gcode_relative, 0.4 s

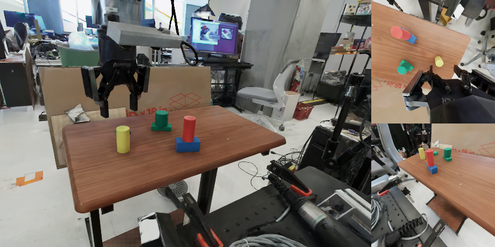R 551 213 105, 0 2 -100, -33 94 2, 65. Camera 116 310 274, 78 -49 -40, -50 -86 9

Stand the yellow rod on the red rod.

G91 G1 X0.0 Y-0.7 Z-0.1 A-0.1 B0.0 C0.0 S64.7
